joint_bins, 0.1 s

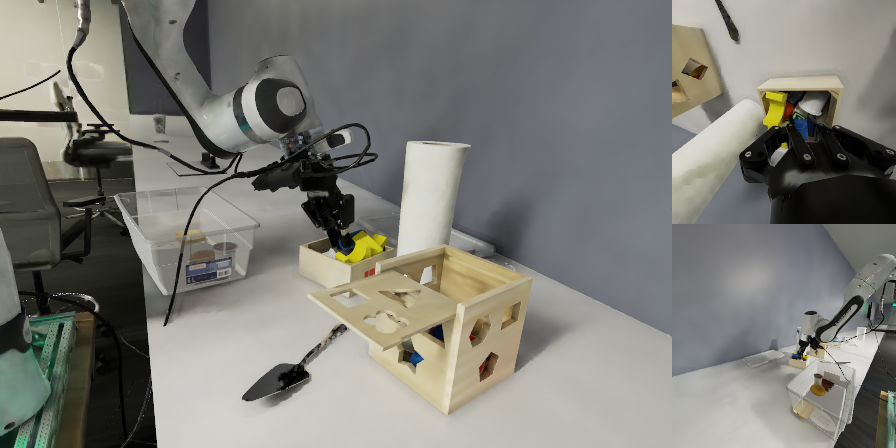R joints 7 2 0 -138 -36 154 21, 555 47 75, 32 -21 -92, -24 92 -29, 29. Camera 209 -628 359, 42 85 -31, 90 -43 5

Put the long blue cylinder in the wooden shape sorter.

128 123 129 129 133 122 124 1
